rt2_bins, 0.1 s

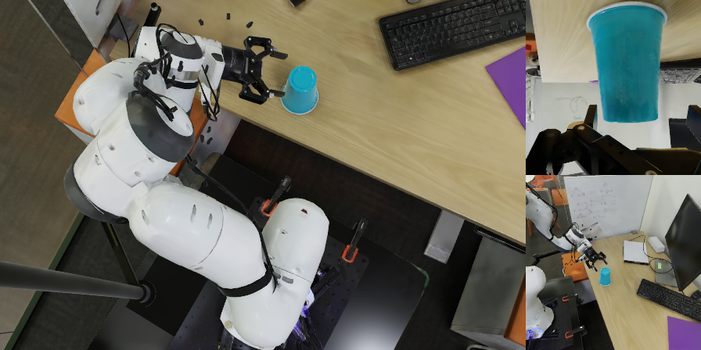R 211 -414 873, -82 -40 -40, 42 -90 4, 88. Camera -2 66 2156, 11 -19 -98, -87 -49 0

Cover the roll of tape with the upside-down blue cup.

0 130 129 131 129 129 128 0
